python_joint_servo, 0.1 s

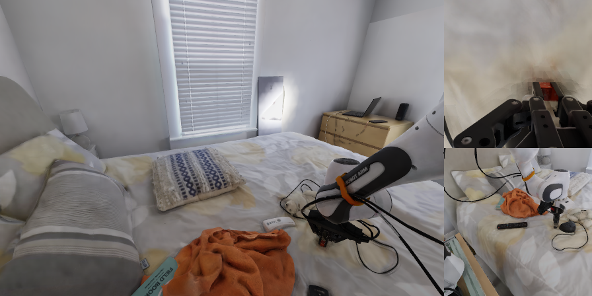R joints -5 49 -3 -104 4 154 45, 623 -83 5, 0 0 -100, 83 56 1, 15. Camera 281 422 600, 88 -28 -38, -32 -95 -2
arm.servo_j([-0.081, 0.856, -0.055, -1.823, 0.073, 2.680, 0.789])
arm.gripper.move(0.015)

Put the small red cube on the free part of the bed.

arm.servo_j([-0.082, 0.722, -0.065, -1.886, 0.066, 2.602, 0.785])
arm.gripper.move(0.000)
